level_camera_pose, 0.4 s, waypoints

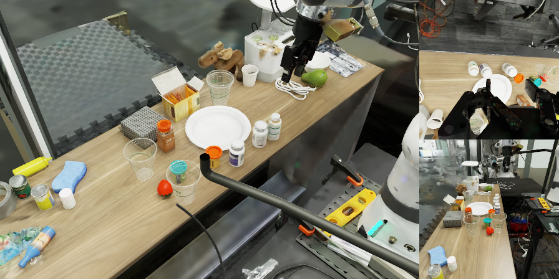R 217 620 865, -18 97 -16, -64 -24 -73, 57. Camera 912, 0 70 71, 100 0 0
R554655466482597484436476427057

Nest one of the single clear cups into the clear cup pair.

R521673445490599492430487430057
